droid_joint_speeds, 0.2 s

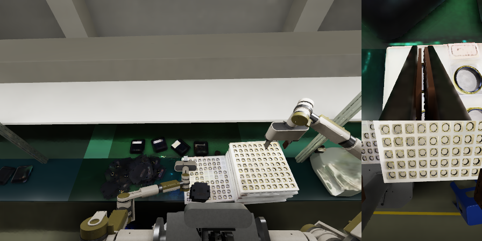R joints 28 39 -103 -67 -107 -125, 423 -370 528, 0 0 -100, 1 -100 0, 84. L joints 49 86 -62 4 59 -93, 592 78 33, 71 0 -70, 0 -100 1, 1. Camera -48 70 1342, 62 3 -79, 1 -100 -3

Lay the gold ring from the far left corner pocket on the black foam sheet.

[0.00, 0.00, 0.00, 0.00, 0.00, 0.00, 0.00, -0.09, -0.28, -0.51, -0.12, 0.17, 0.05, 0.91]
